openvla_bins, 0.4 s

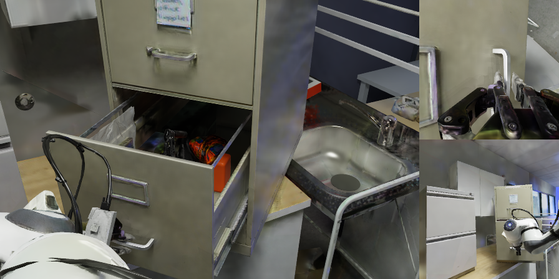R -171 212 862, 49 21 85, -22 97 -11, 13. Camera 839, 0 -86 -51

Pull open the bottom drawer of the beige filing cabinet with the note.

122 136 114 128 128 128 2
